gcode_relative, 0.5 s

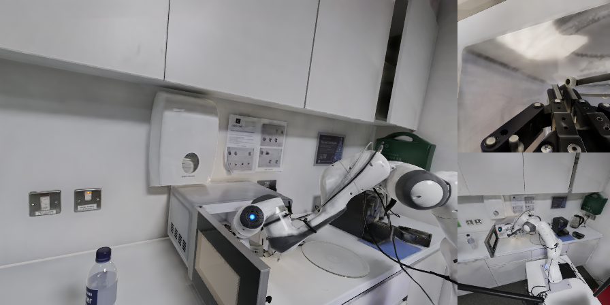R 624 437 84, 75 -38 -54, 45 89 0, 8. Camera -132 956 520, 86 -50 -11, -49 -87 10

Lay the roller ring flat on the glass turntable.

G91 G1 X-28.3 Y-1.1 Z3.4 A0.0 B0.0 C0.0 S0.0
